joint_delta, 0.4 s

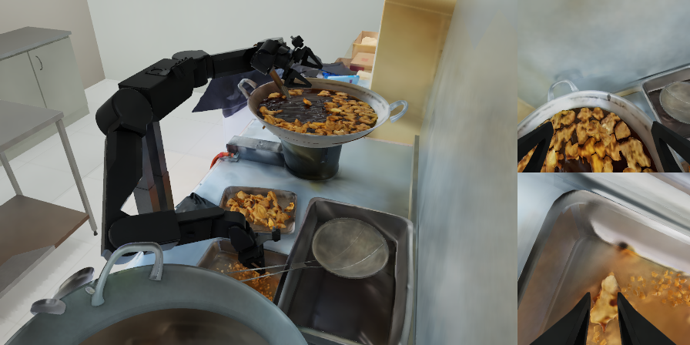R joints -39 48 70 -101 -51 -32 54, 439 -254 33, 46 2 -89, 35 -92 17, 27. L joints 91 -50 -77 130 38 58 -82, 458 202 481, 94 0 -35, -12 -94 -31, 99. Camera 698 -1001 924, -28 78 -56, 94 34 0

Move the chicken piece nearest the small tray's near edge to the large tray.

R481517485457498493552501
